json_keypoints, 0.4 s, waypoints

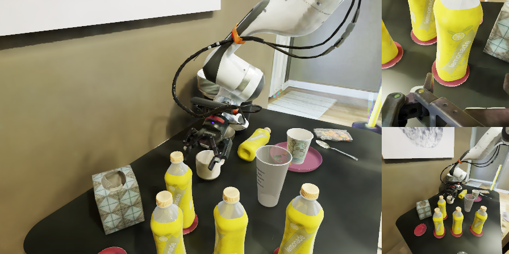R 610 140 137, -8 81 -58, 99 10 1, 88. Camera 219 573 564, 61 -65 -46, -75 -66 -5
{"arm": {"points": [619.6, 42.9, 206.5, 556.5, 134.5, 136.3, 663.8, 145.5, 136.9]}}

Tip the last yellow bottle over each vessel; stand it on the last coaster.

{"arm": {"points": [601.3, -116.0, 253.6, 541.1, -40.3, 164.4, 648.5, -29.6, 166.3]}}
